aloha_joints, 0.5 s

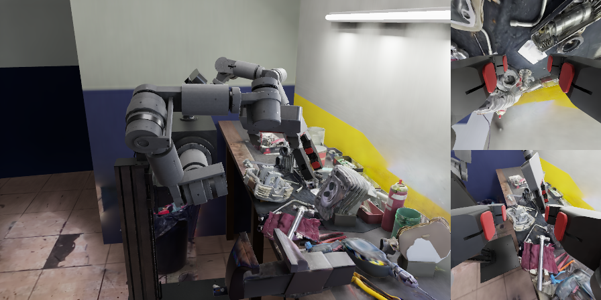R joints 102 61 79 100 24 75 -81, 375 -161 319, 31 76 -58, 92 -38 0, 106. L joints -58 88 50 -73 21 -53 0, 614 38 100, 38 -31 -87, 64 76 1, 106. Torso joints 580. Base. Head 0 45. Camera 24 -1324 724, 14 93 -34, 99 -14 0
[-1.006, 1.532, 0.865, -1.283, 0.367, -0.931, -0.002, 1.00, 1.785, 1.066, 1.383, 1.747, 0.414, 1.303, -1.418, 1.00, 0.580, 0.000, 0.000, 0.000, 0.000, 0.786]

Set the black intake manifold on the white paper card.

[-1.232, 1.920, 1.125, -1.120, 0.217, -1.147, -0.650, 1.00, 1.785, 1.066, 1.383, 1.747, 0.414, 1.303, -1.418, 1.00, 0.580, 0.000, 0.000, 0.001, 0.000, 0.786]
